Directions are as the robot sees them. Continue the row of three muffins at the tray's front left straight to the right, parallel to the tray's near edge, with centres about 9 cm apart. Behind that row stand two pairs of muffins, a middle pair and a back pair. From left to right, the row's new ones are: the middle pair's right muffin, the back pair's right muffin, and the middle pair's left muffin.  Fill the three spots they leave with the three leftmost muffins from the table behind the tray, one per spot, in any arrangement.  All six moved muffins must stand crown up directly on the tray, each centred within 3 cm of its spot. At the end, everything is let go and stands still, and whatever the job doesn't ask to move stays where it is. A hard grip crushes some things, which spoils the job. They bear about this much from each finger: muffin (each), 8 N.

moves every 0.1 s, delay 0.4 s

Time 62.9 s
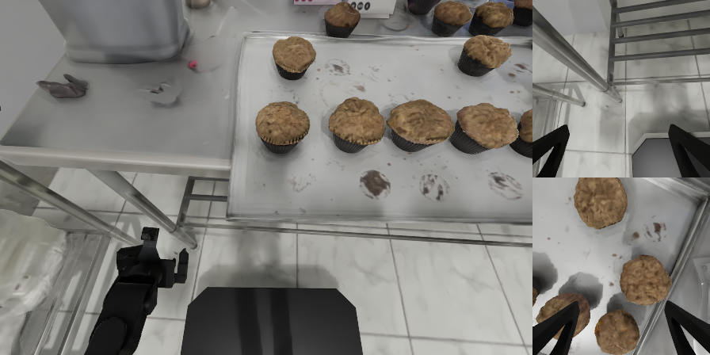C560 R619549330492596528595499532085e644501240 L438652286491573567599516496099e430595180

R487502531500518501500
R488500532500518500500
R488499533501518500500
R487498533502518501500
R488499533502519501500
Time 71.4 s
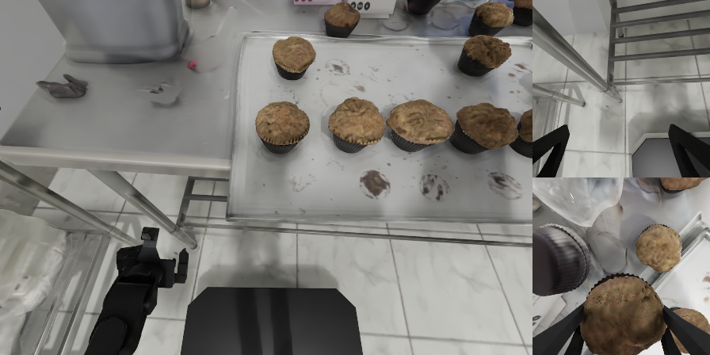C560 R598549387526594522565500424064e591495304 L438652286491573567599516496099e430595180

R466498473500483502500
R467498473500484502500
R469497472500485502500
R468497472499484502500
R469497472500484501500
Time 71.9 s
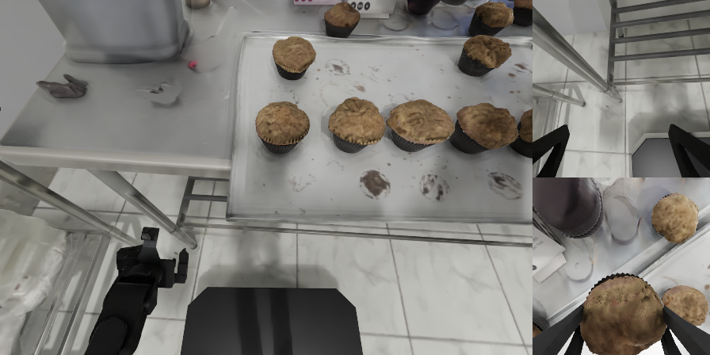C560 R586549377522593528580499441064e602493298 L438652286491573567599516496099e430595180

R470496473500485501500
R469497471500485502500
R471497472500485502500e510503494
R471497471500485502500
R472499473500485501500
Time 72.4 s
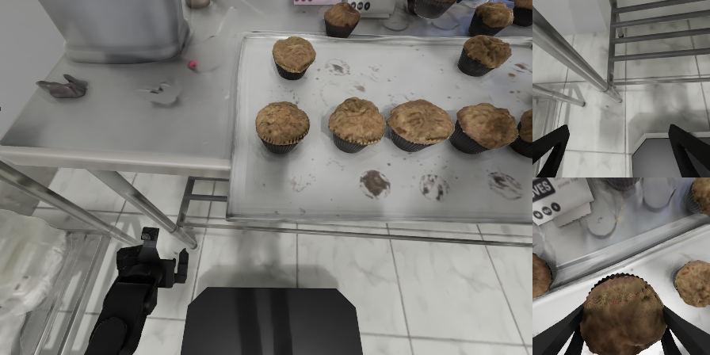C560 R571549366515594532593499462064e607492294 L438652286491573567599516496099e430595180

R472502471499485501500
R472501471499485500500
R470499471500484501500
R470499472500484501500
R468500471500484501500
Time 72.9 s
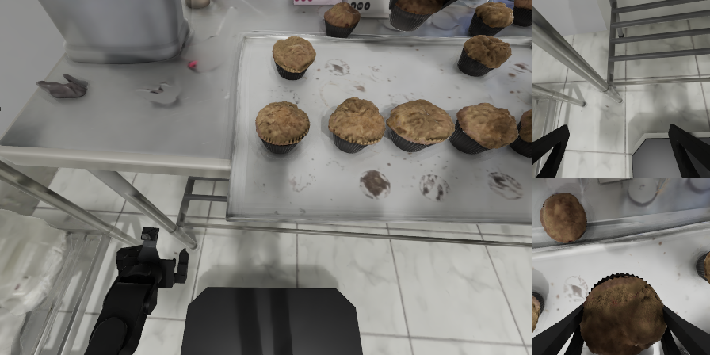C560 R558548355507594535598500483064e609492293 L438652286491573567599516496099e430595180

R467503470499484500500
R467503470499484501500
R471510472499486501500e494512509
R475518473498488501500
R482528481498491500500
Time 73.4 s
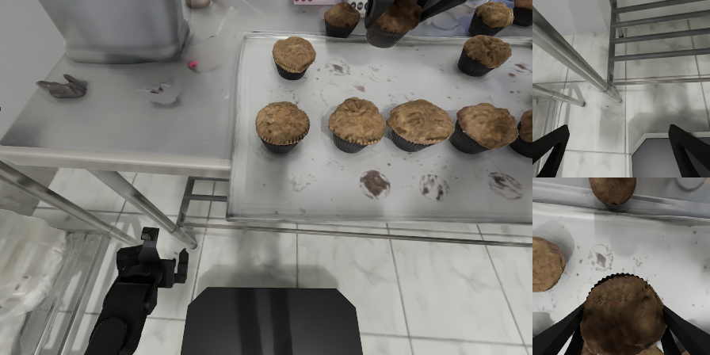C560 R545549343498593536600499508064e608493293 L438652286491573567599516496099e430595180

R490527488499495500500
R498522495
R500520494
R500517496
R500515495
